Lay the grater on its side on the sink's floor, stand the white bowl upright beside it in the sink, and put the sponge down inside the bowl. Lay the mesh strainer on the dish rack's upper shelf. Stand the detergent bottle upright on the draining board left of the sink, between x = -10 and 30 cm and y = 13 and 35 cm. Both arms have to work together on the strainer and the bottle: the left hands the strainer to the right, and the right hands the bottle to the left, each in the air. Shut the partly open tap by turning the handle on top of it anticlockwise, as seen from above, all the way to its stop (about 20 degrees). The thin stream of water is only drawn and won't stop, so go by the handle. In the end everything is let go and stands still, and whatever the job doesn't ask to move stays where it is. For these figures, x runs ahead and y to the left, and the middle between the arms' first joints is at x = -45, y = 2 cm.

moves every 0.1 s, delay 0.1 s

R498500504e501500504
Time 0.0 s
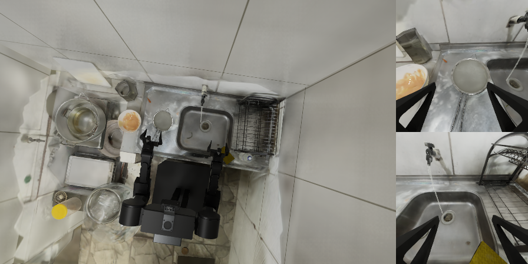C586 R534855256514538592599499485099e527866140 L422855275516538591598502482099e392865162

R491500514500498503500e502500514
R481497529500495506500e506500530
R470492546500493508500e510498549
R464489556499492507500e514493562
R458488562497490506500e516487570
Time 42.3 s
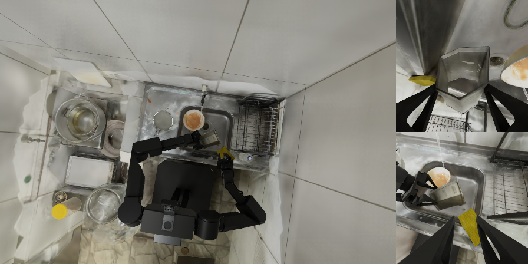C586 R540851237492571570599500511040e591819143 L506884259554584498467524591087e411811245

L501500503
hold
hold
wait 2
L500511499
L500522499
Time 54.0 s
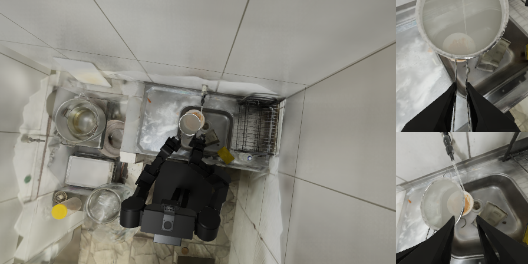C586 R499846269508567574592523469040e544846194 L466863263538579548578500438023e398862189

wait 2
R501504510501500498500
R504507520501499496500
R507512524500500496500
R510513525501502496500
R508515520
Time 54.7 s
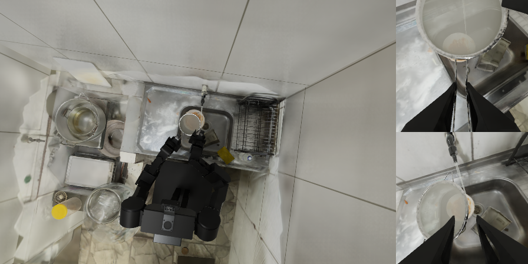C586 R500850278511564576594519471040e543846195 L466863263538579548578500438023e398862189

R505515516
R505508509
R504504503
R502500500500500500460
R502500500500500501460
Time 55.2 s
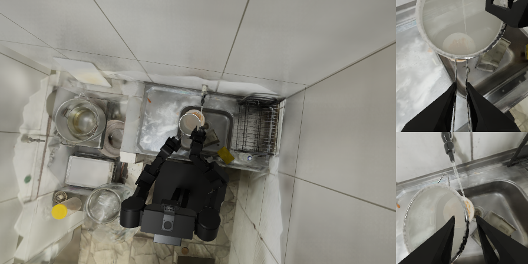C586 R501854282511565575594517471025e541847196 L466863263538579548578500437023e398862189

R502500500500501501474
R503499500500501500489
R503500499500500499490
R502500500501500499490
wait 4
L500500500500500500529
L500500500500500500529
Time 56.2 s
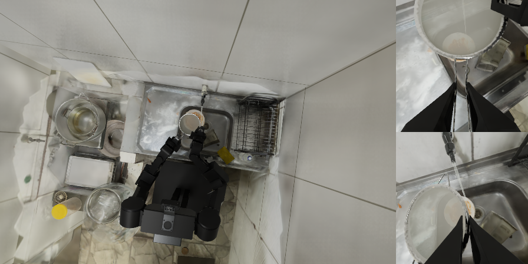C586 R501853282511565576594518471010e541847196 L466863262538579548578500437025e398862189

L499500500500500500526
R501501499499500501491 L499500500500500500507
R501500500499500501491
R502500500500501500491
hold
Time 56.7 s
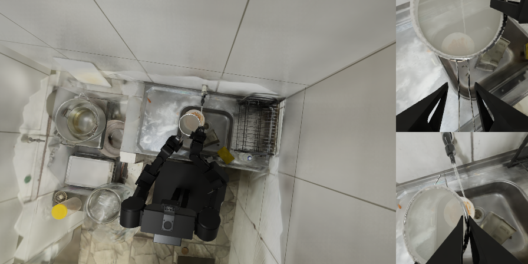C586 R501853282511564576594518471009e541847196 L466863262539579548578500437051e398862189

L495491495
L491482489
L484471488506504494507
L477468487510507490507
R510494500 L465478495514509488521e436487483
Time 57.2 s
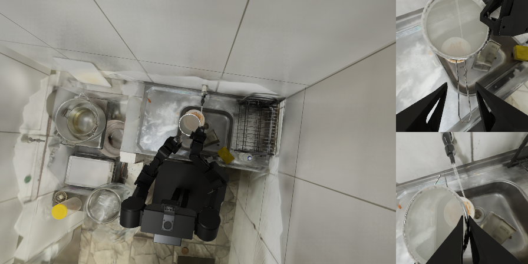C586 R501853282511564576594518471009e542846196 L463855260545574549575498434055e393861188

R521487500 L468489496516514483518e429482476
R544475502500500499492 L464501501515512487523
R557462505 L469505502511510487514
R564451511504500498492 L479510502507507492512
R562451512503499498492 L483511502503504496506
